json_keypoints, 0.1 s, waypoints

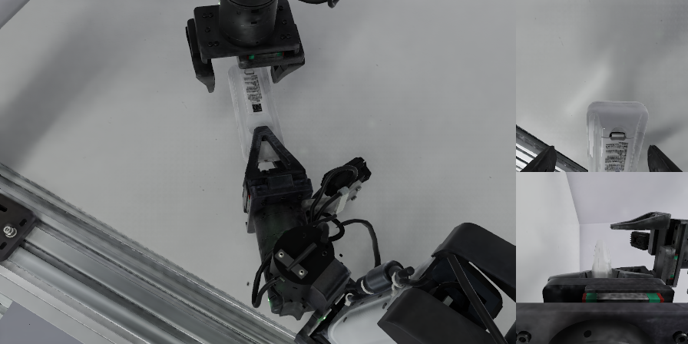R 214 83 113, 77 64 4, 0 -6 100, 22. L 265 140 143, -2 7 -100, 64 -76 -6, 71. Camera -101 -81 703, 42 23 -88, 49 -87 1
{"right": {"points": [121.9, 6.2, 108.0, 214.2, 84.0, 92.0, 214.2, 81.4, 133.5]}, "left": {"points": [267.4, 131.6, 262.4, 294.8, 104.8, 139.9, 236.2, 174.3, 145.5]}}

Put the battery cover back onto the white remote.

{"right": {"points": [122.1, 6.4, 97.4, 214.2, 83.1, 85.4, 214.4, 83.3, 105.4]}, "left": {"points": [266.3, 125.1, 271.1, 297.6, 94.1, 150.4, 238.9, 164.9, 152.0]}}
